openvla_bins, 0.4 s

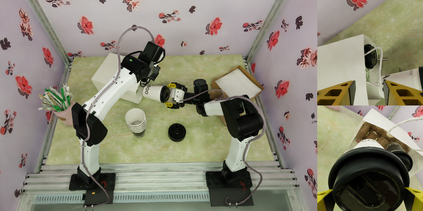R 46 -54 1016, -89 -16 42, 17 -99 -3, 74. L -41 -171 907, 6 -23 97, 85 53 7, 32. Camera 965, 0 -51 -86

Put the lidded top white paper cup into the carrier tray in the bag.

105 117 137 145 119 137 192 128 128 128 128 128 128 88
